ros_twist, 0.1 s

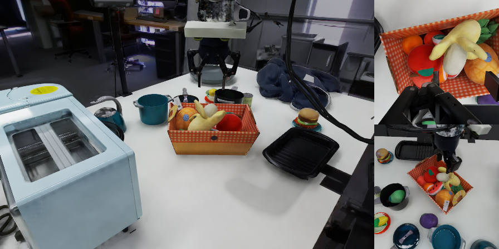R 621 -56 206, 0 1 -100, 85 52 0, 64. Camera 242 447 454, 59 -62 -52, -73 -69 0

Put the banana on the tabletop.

twist: {linear: {x: 0.025, y: -0.020, z: -0.010}, angular: {x: 0.00, y: 0.02, z: -0.14}}
gripper: {position: 0.064}
